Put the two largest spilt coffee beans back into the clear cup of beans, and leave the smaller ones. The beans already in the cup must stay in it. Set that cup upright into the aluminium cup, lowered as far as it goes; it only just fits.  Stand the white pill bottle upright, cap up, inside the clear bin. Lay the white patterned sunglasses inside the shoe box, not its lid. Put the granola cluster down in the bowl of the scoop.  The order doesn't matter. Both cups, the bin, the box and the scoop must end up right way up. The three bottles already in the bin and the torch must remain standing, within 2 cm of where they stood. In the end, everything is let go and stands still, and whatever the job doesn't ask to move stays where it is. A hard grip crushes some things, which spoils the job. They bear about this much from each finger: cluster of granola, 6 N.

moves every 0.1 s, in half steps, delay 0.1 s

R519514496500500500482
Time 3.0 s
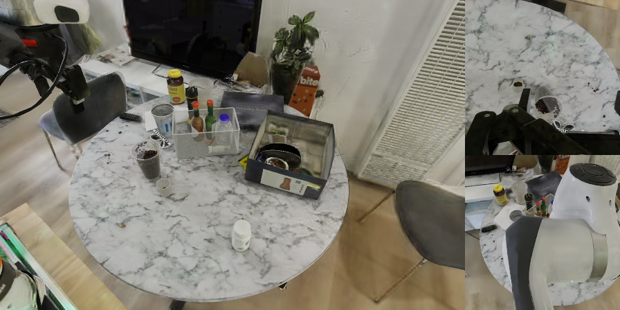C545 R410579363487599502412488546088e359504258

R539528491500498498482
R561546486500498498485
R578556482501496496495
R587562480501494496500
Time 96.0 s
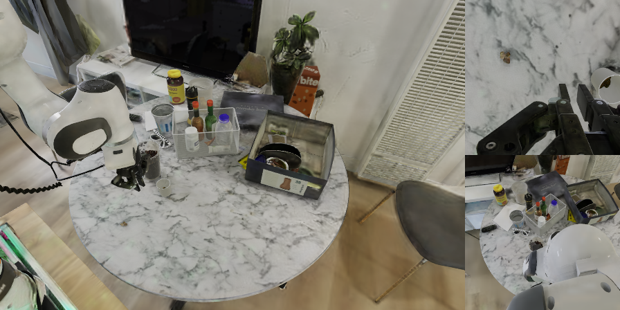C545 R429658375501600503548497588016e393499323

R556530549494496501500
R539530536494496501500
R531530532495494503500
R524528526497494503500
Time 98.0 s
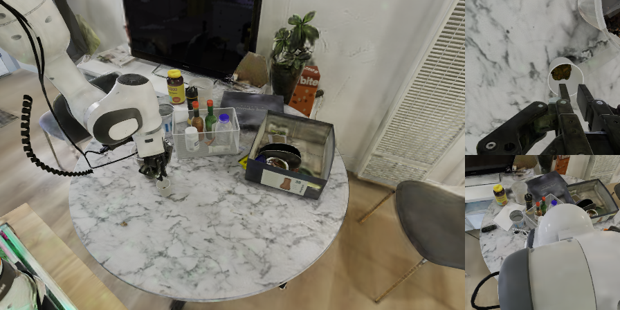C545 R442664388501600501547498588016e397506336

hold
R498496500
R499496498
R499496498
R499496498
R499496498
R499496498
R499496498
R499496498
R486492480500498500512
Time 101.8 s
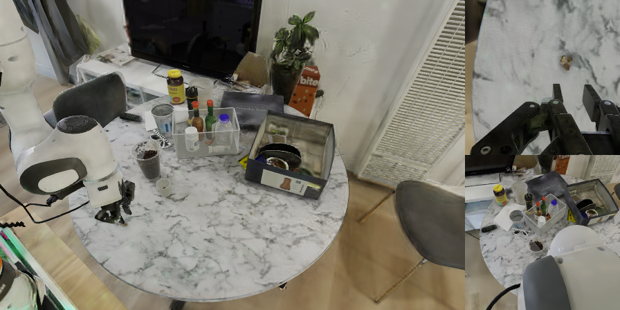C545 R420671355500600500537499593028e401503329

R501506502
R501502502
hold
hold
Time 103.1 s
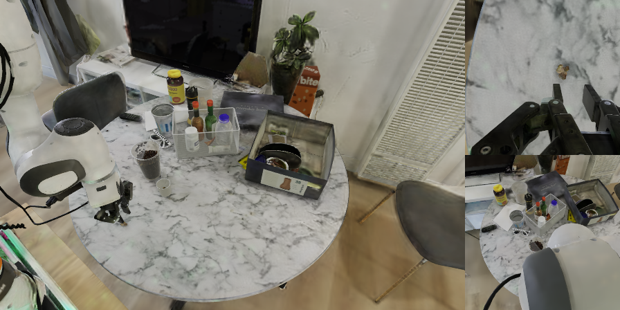C545 R417674357501600501534498594028e403506333

R487538501498508500500
R491534504500508500500
R493530504500508500500
R493528504500508500500
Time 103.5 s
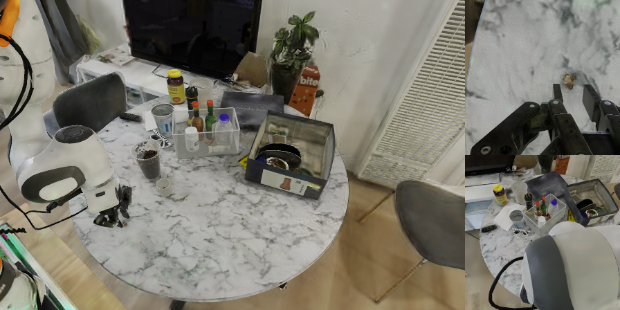C545 R416678356501600501535499594028e407511338

R495526505500506500500
R495526503500506500500
R495520503500506500500
R495516503
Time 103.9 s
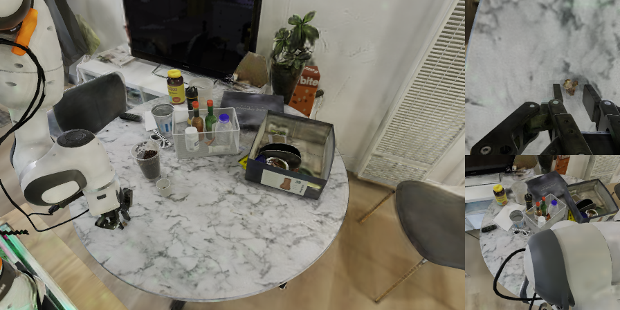C545 R416681356502600501536499593028e409514341

R495510503
R495506503
R496504501
R496502501e510504500
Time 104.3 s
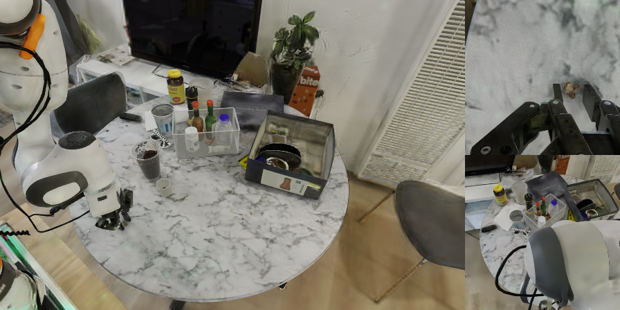C545 R416683356502600501536499593028e410516342

R496502501
hold
R503502497
R505502497
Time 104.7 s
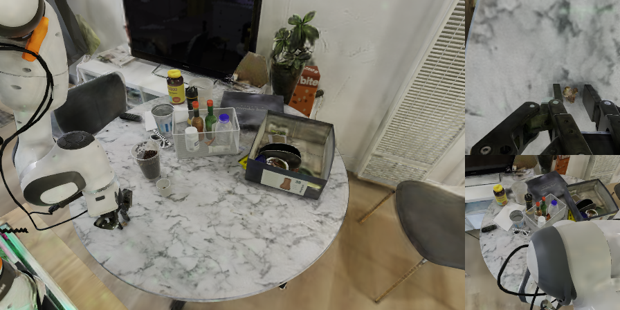C545 R415683357501600501539498592028e411516342

R505500497
hold
hold
hold
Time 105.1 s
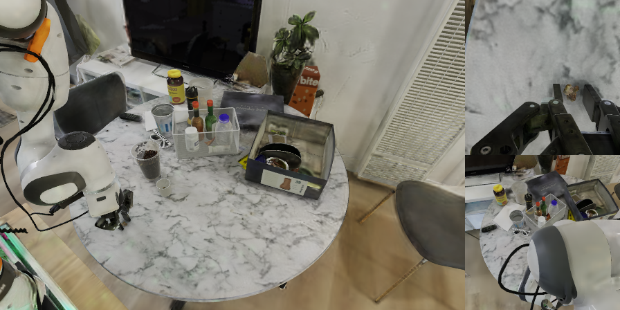C545 R415683357502600501538499592028e411516342

hold
hold
R500500500500500502488
R500500500500500502488
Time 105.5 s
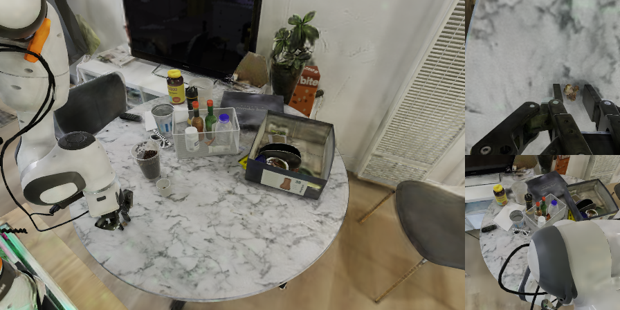C545 R415683357502600501538499593027e412516342

R498500500500500502491
hold
hold
hold
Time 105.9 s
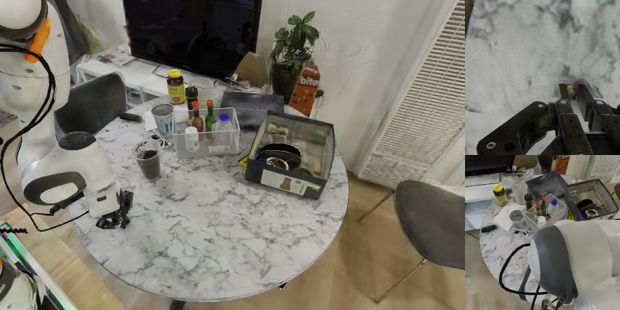C545 R415683357502600501538499592016e412516342

hold
hold
hold
hold
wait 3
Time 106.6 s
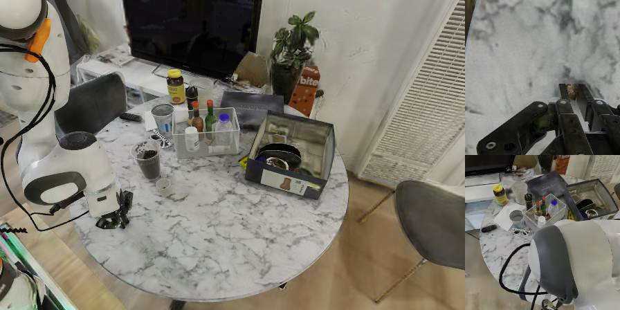C545 R415683357501600500538499592016e412516342

hold
R500484500
R502472500
R502454500
R504440499
R503448495
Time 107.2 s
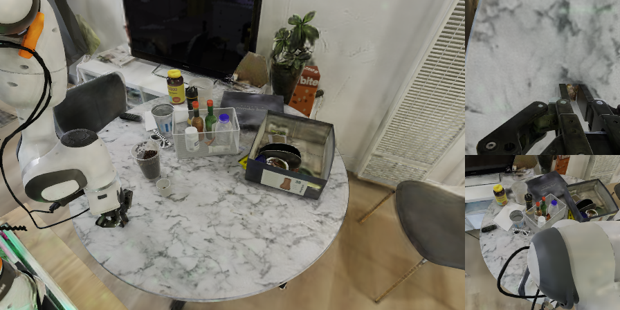C545 R415681357499600500538500592016e410514340

R502458492
R502474490
R500484490
R502490490
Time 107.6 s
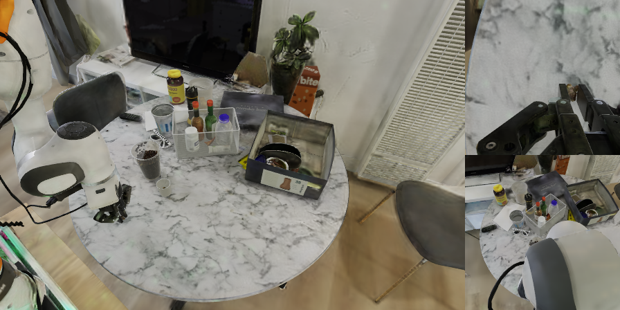C545 R415677358499600501537499593016e406509336

R502492490
R503492495
R503492497
R502494499
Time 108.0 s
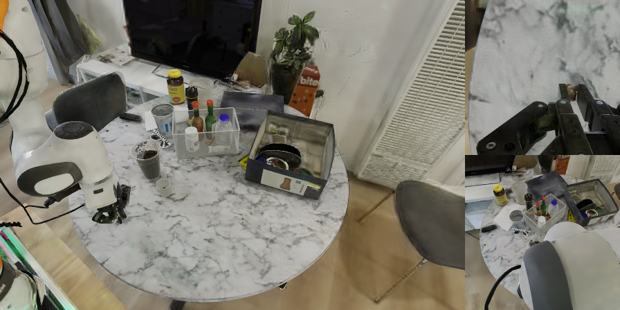C545 R415676357500600500538500592016e404508335

hold
hold
hold
hold
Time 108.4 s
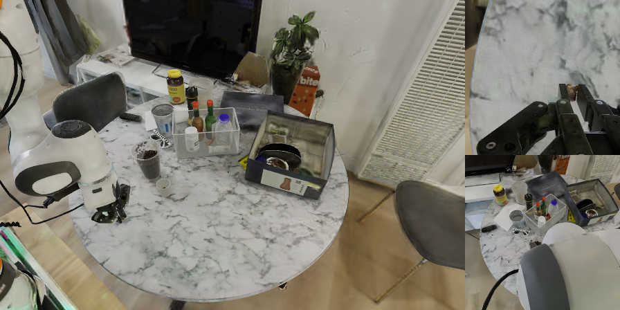C545 R415675357501600501538499593016e403507335

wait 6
R505482505
R510462511
R530440538
R546422567
R553428587e430460450
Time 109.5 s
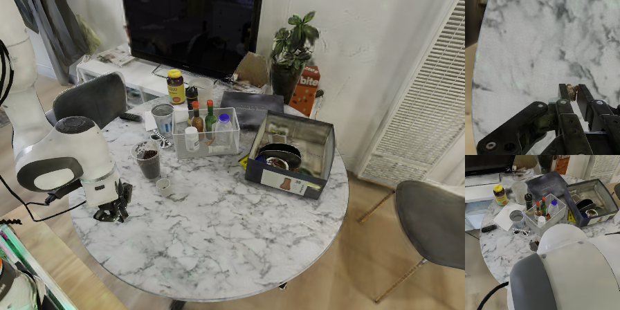C545 R418672357501600499538501592016e398505332

R557440596e459476467
R563454598
R552472572
R554490565
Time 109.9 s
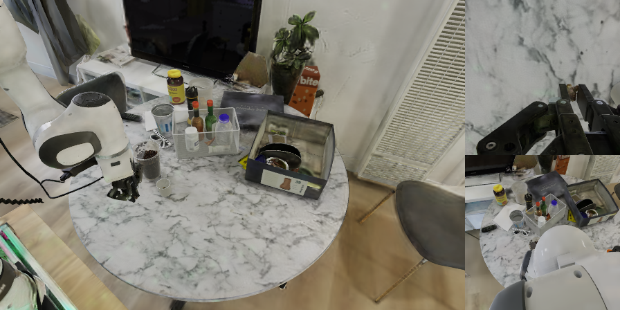C545 R426663369500600501536499593016e391501327

R555502561
R557510561497504497500
R558516557495504495500
R548518538495502495500
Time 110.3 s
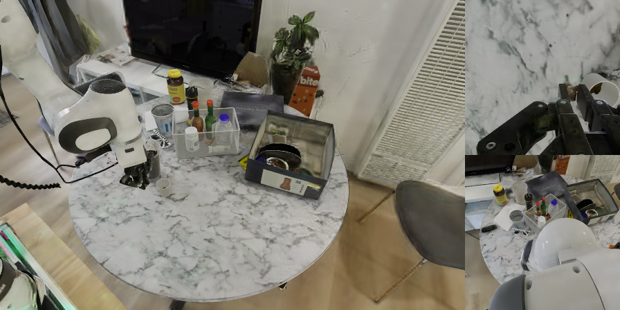C545 R431661379499600503537497593016e391501329

R544520529495502497500
R541518524495502497500
R539516526
R535514525
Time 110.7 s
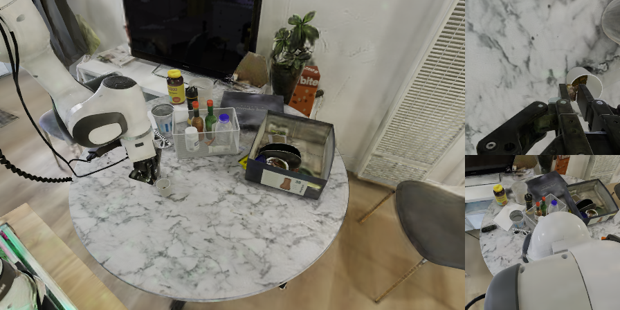C545 R436661383500600502538498593016e392504333

R532514520
R529514517
R527516515
R527514517
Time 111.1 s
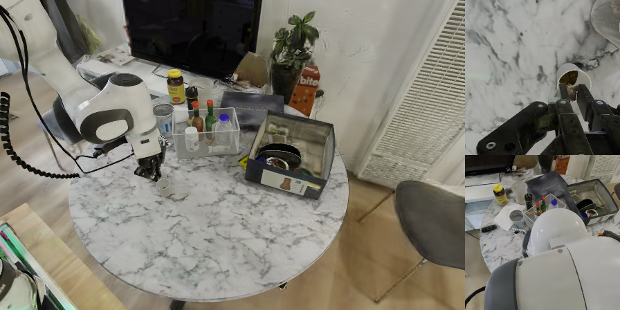C545 R439662386500600502538498593016e393505335

R525514514
R520514509
R517514504
R516514502
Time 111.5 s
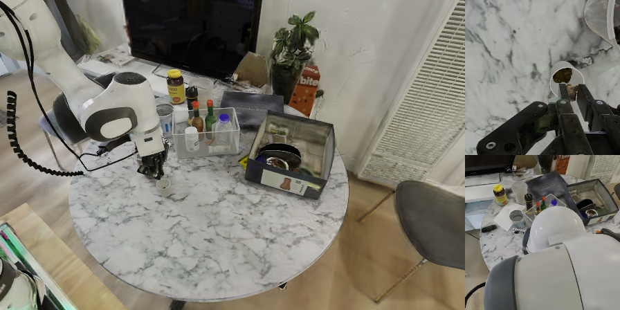C545 R440662388500600502538498592016e393506336

R514514501
R514512501
R510512500
R506508501
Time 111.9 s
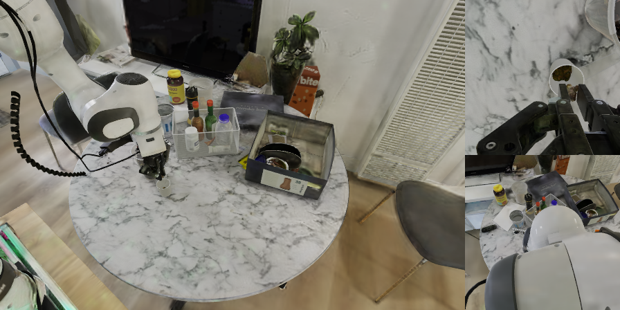C545 R441663388501600501537498593016e393506337

R501506502
hold
hold
hold
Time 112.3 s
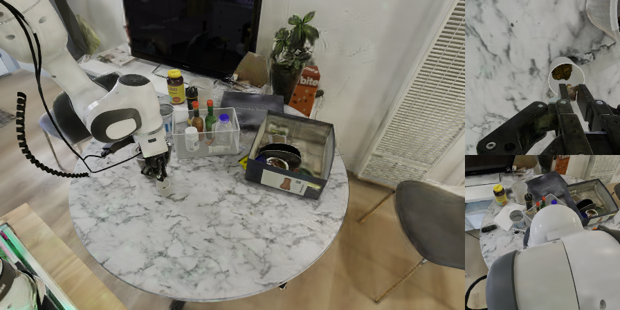C545 R442664388501600500537499593016e394507338

hold
hold
hold
hold
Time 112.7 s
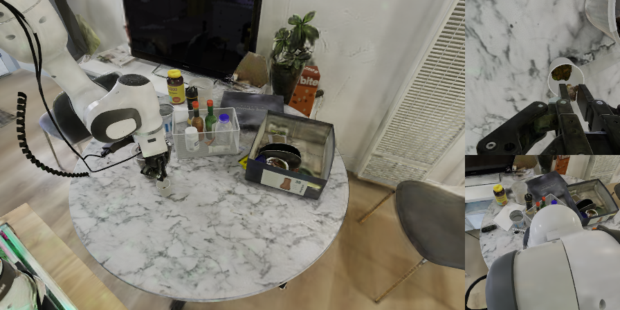C545 R442664389501600500538499593016e394507338

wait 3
R500504500
R500512500
R500522500
R500528500
R502532500
R505532503
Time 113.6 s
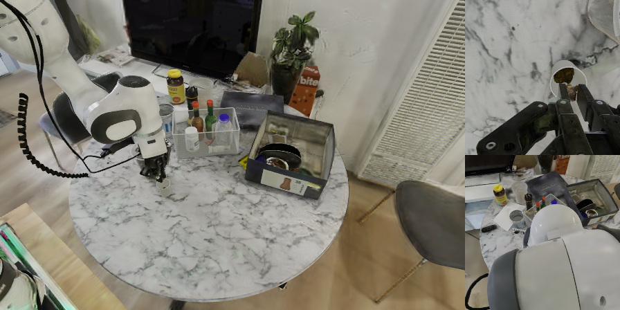C545 R441665388500600500538500593016e395508339

R507532504
R509532506
R509530504
R511524505
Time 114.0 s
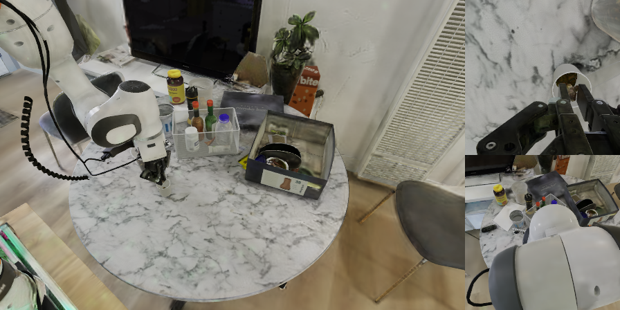C545 R441669388500600500539500592016e396510341

R511518505
R509512504
R509510506
R507508504
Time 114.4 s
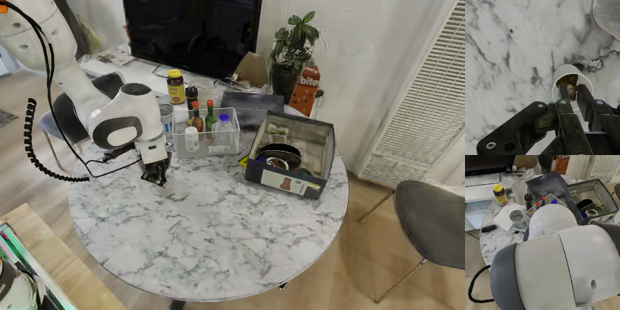C545 R441670388501600500539500592016e396511343

R505508503
R504506501
R504504501
hold
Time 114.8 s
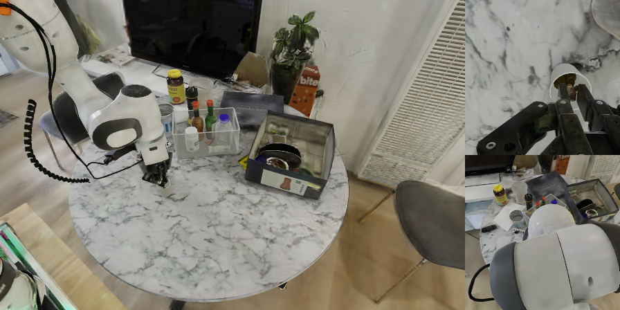C545 R442671388501600501538499593016e396512344

hold
hold
R498498500500500500505
R498498500500500502505
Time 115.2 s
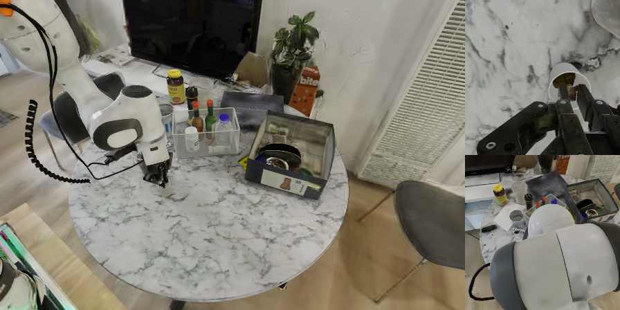C545 R442671389502600501538499593017e396512344

hold
hold
hold
hold
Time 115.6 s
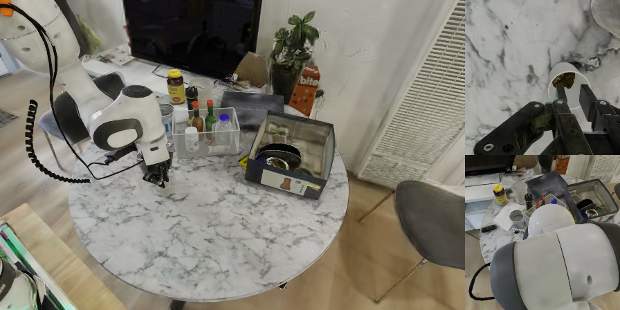C545 R442671389502600501538499593021e396512344

hold
hold
hold
hold
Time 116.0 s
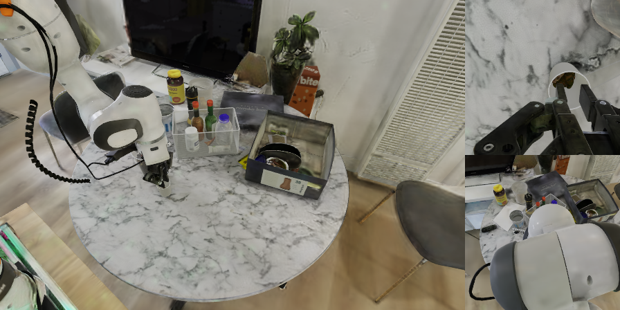C545 R442671389501600501538499593021e397512344

hold
hold
hold
hold
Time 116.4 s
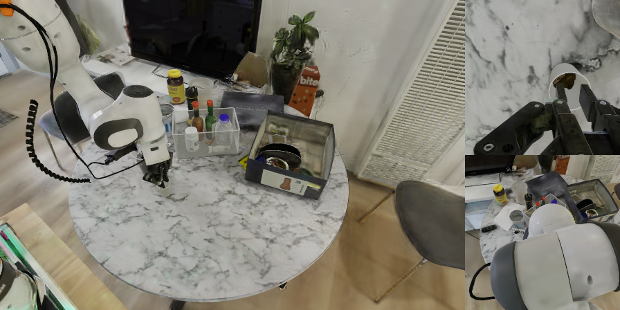C545 R442671389501600500538499593021e396512344

R498474500500504500500
R498452500500506500500
R499410506497516503500
R493378511493526504500
R485358527490536508500
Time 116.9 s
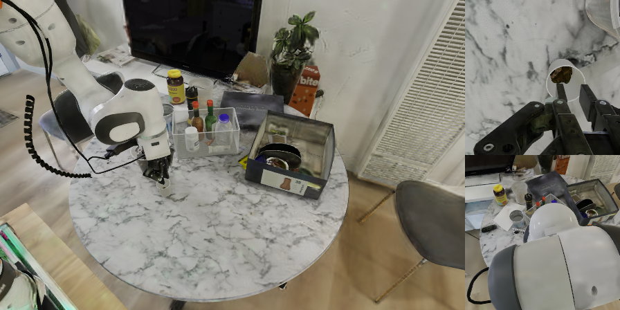C545 R443665389499600499540501592021e395509340

R479354544490540508500
R477382560490540506500
R479412569489538503500
R486450556490528500500
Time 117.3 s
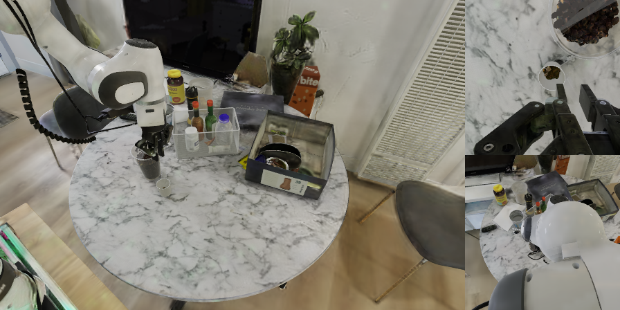C545 R440645397492600496555507583021e391501329

R491486562486526499500
R495508563486524497500
R498522567486524497500
R497528565488522497500
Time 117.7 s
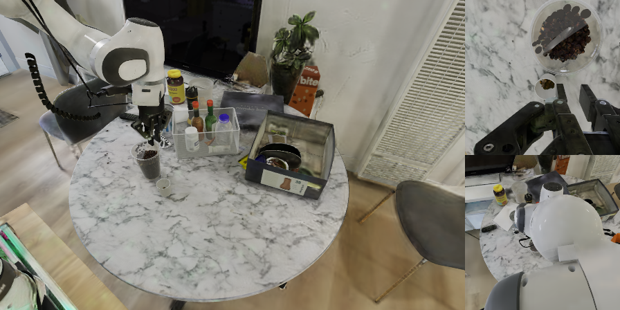C545 R437639405489599494563512577021e390502330

R496532559488520497500
R498530551491518496500
R500526543491516496500
R499524537493514496500
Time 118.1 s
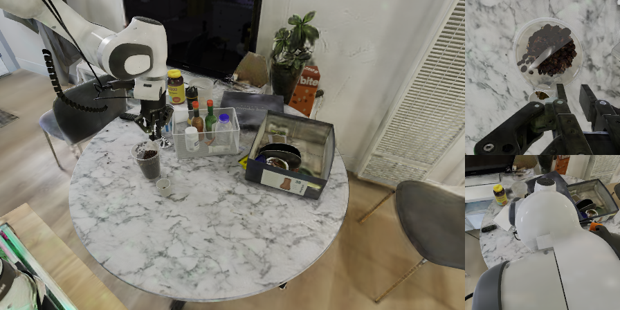C545 R436641412488599491568515572021e389506337

R500522533493512496500
R499520531495512497500
R499520529495512497500
R497520528495512497500
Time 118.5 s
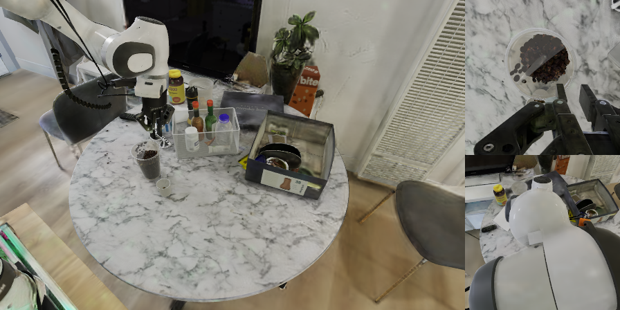C545 R436642416487599490570516570021e389508341

R498518524495510497500
R500518518497510495500
R501516513497508495500
R502514509497508495500
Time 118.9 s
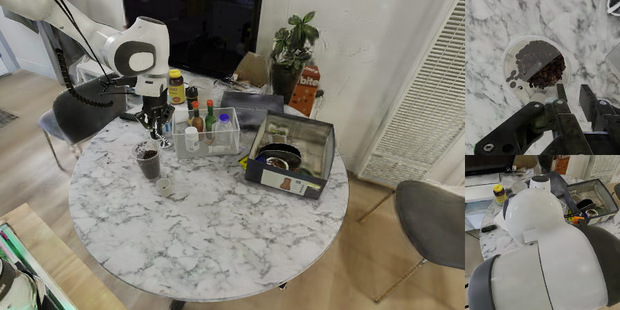C545 R435643418487599489571517569021e389510343

R502514509497508495500
R502512509497508495500
R502512509497506497500
R501510506
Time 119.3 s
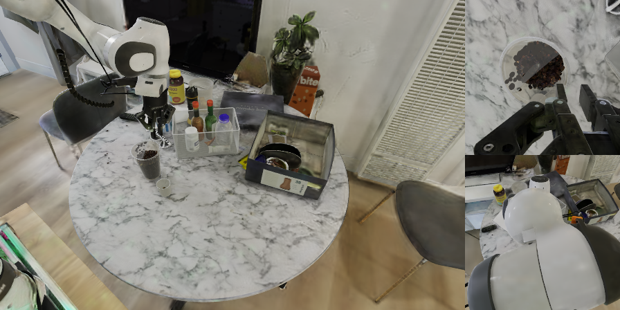C545 R435644418487599489572517567021e389510344

R501506504
hold
hold
R500496498
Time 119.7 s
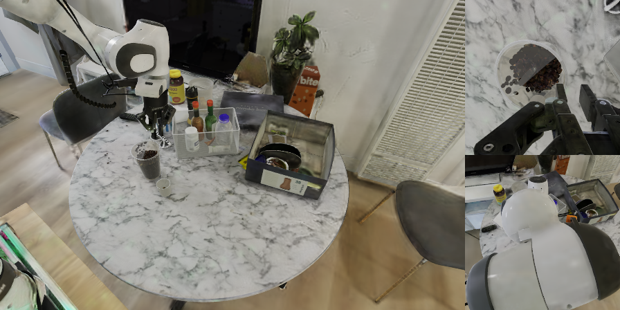C545 R435645419488599488573517566021e388512345

R499496498
R499496496
R499496496
R499496496
R499496498
R499496498
R498496500
R498496500
R498504500502500500500
R499514498502502500500
R497528497
R498538493500504500500
